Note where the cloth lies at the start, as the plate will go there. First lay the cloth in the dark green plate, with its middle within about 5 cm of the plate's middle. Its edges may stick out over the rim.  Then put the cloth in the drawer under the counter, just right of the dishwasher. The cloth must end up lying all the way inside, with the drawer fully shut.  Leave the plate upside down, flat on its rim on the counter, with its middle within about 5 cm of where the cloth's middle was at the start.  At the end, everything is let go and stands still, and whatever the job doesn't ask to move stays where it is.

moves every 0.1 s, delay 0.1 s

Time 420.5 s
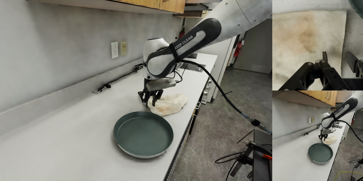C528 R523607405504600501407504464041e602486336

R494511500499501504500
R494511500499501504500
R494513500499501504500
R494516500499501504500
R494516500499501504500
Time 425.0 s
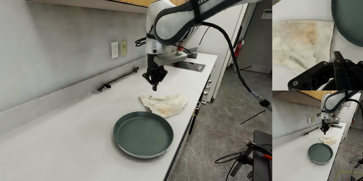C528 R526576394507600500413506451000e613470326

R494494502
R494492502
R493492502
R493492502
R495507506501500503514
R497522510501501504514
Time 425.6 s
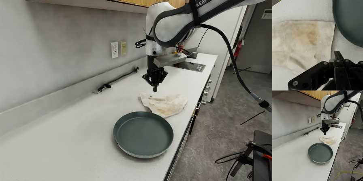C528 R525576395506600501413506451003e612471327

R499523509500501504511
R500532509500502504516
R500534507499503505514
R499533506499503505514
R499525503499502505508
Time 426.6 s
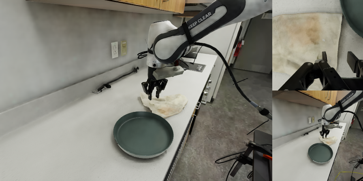C528 R526591401502600502410503456042e609475330

R499514500498500504500
R498514500498500504500
R498514500498500504500
R497511499499500504500
R497508498499499504500
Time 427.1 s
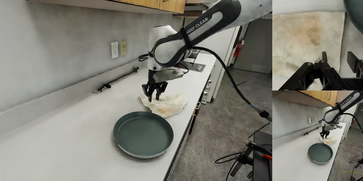C528 R527595402501600502410502457042e608476331

R497506497499499503500
R497504497499499503500
R497504497499499503500
R497504497499499503500
R498504497
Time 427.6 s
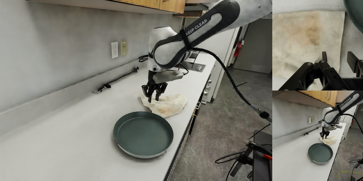C528 R526596401500600501410500457042e608476332

R500503498
hold
hold
hold
hold
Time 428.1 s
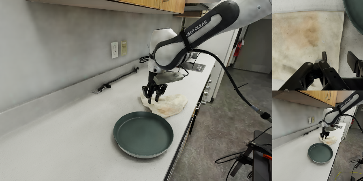C528 R526596401498600501410499457042e608476332

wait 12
R500503500
R499505500
R498507500
R497509500499500499500
R495511501
R495512502
R494514503
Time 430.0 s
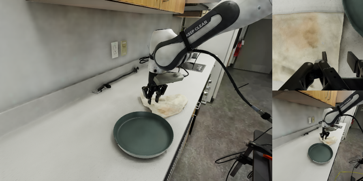C528 R526597400499600500410499456042e608477332

R493515504
R492514505
R492515506
R491515506
R491514507500501500500
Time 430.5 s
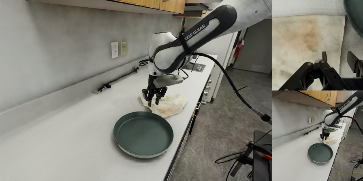C528 R526601399500600500410500457042e607478332

R491515507
R490515507
R490514508
R490515508
R490515508
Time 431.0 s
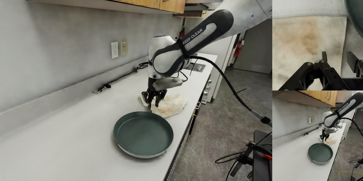C528 R526604399500600499410500457042e605480333

R491514508
R491515508
R491515508
R491514507
R490515507
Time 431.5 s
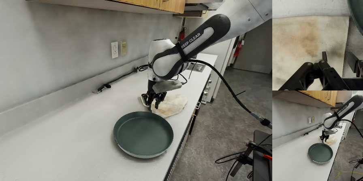C528 R526607399500600499410500457042e604481334

R490515507
R490515508
R491516508
R491517507
R491517507
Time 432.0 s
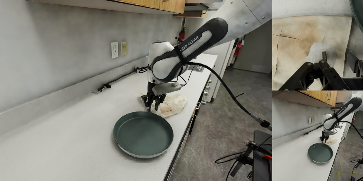C528 R526609400500600499410500457042e604482334

R500500500
hold
hold
hold
R500502500500500500460
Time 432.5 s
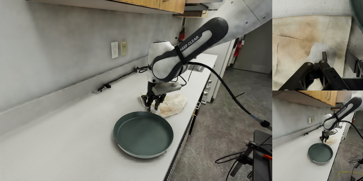C528 R526609400500600499410500457042e604482334

R500502500500500500460
R500502500500500500461
R501503500500500499470
R503506500500500499479
R504508500499500499488
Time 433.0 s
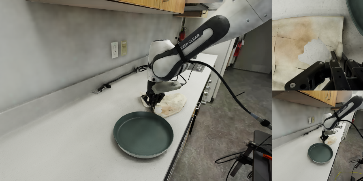C528 R525607399499600500410499457010e604481334

R504508500499500499490
R503508500500500499490
R502507501500500499490
R502506501
R501506501
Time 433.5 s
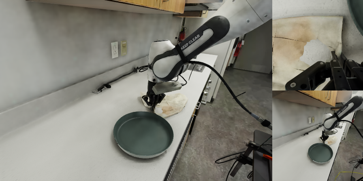C528 R526608399499600499410499457010e605481334

R501506501
R501506501
R501506501
R501506501
R501506501
R501505501
R501505501
R501505501
R501505501
R501505501
R501498501
R501490501
R501483501
R501476501
R501477501
R502480501
R503483500
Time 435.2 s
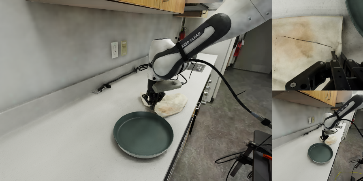C528 R525605400498600500409498458010e605480333

R503487500
R503488500
R503488500
R502489500
R501491501
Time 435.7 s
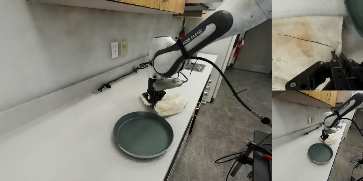C528 R526603399499600499409499458010e606479333

R500495501
hold
R500502501
R499503501
R499503502
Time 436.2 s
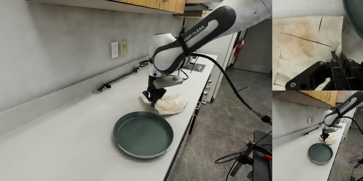C528 R526601399500600499410499457010e606478332

R499503502
R499503502
R499503501
R499502501
R499502501
R498501501
R498500502
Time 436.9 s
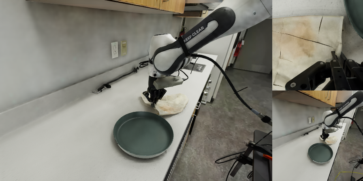C528 R527602399500600499410500457010e606478332

R498500502
R498500502
R498500502
R498500502
R498500501
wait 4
R500484499
R500467497
R501452495
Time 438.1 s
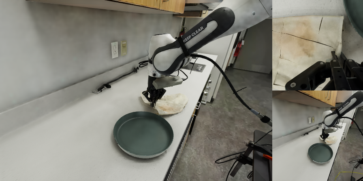C528 R525600400499600500410500457010e607477332

R504442491
R506438487498499499490
R508440485498498499490
R509446482498495499490
R509451480498493498490
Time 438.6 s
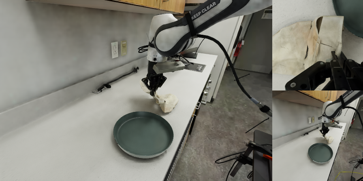C528 R524580399498600501410499456010e612471328

R509457477498489498490
R509461474498485498490
R509466471498480499490
R509469468498477499490
R510473464497474499490
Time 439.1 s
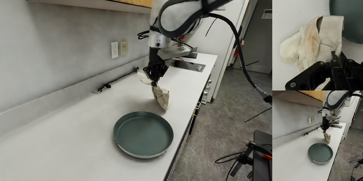C528 R524565392500600502420501440010e618465324

R512476461497472499490
R513477459497470499490
R514478459498470499490
R515484467498478500490
R515489476498486500490
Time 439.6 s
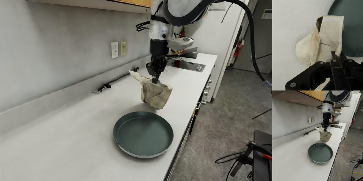C528 R523559383499600501439501421010e622462321

R515495484497491499490
R514498489498494499490
R512499490498495499490
R511498491498495499490
R510497492498496500490
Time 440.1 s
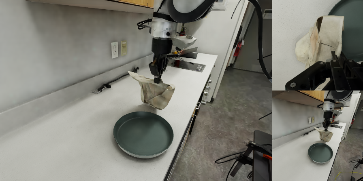C528 R526558380500600500445501417010e625460319

R507496494
R504497496
R501499498
hold
R498502500
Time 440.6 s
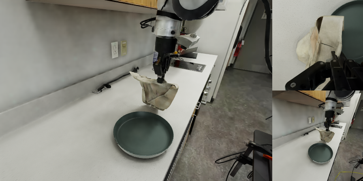C528 R528557379500600500446500416010e627459319

R498502501
R497501501
R497501501
R497501501
R497501501
R497501501
R497501501
R497501501
R497501501
R497500501
R497500502
R497499502
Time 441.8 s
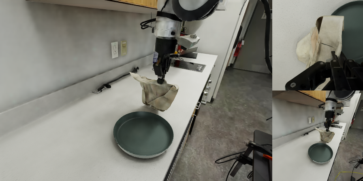C528 R527557379500600499446499416010e626459319

R498499502
hold
hold
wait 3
R492504487
R484507475
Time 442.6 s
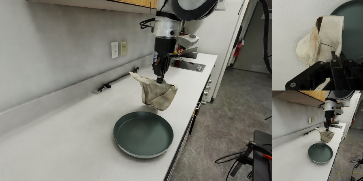C528 R526557378500600499446499416010e625460318

R477510464
R473512458
R472513457
R472513459501503500490
R474514461502504500490
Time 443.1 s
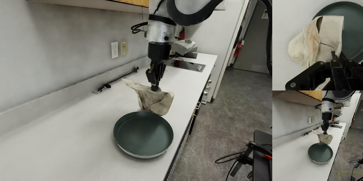C528 R518562362500600498448498415010e622461316

R475515462502504500490
R476516463502503500490
R478518463502503500490
R479520463502503501490
R480521463503503501490
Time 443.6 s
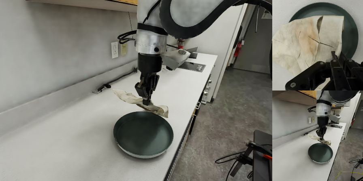C528 R509568347500600497448498415010e617463314

R481523464503503500490
R483526464503503500490
R485525468503503500490
R486530472503502500490
R486534476503502500490
